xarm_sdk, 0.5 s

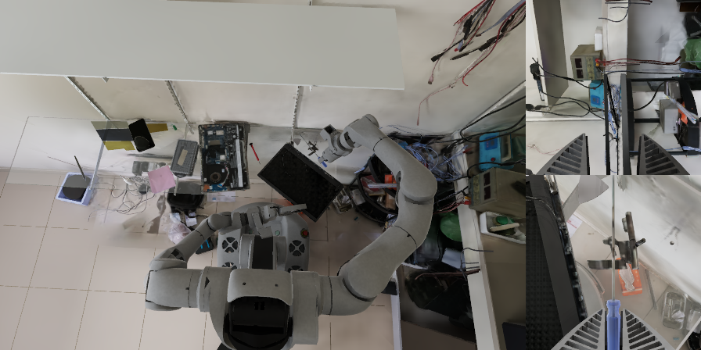R 546 -248 22, 8 18 -98, 60 -79 -10, 13. L 319 -159 15, 24 -97 0, 0 0 -100, 49. Camera 35 -5 1269, 32 2 -95, 5 -100 0
right.set_servo_cartesian([545.9, -248.2, 21.7, -174.4, -9.8, 36.2])
right.set_gripper_position(92)
left.set_servo_cartesian([319.3, -158.7, 14.6, -90.0, 0.2, -166.0])
left.set_gripper_position(350)

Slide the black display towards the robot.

right.set_servo_cartesian([542.5, -256.8, 105.0, -174.4, -9.7, 36.2])
right.set_gripper_position(0)
left.set_servo_cartesian([319.4, -158.7, 14.8, -89.9, 0.1, -166.0])
left.set_gripper_position(353)
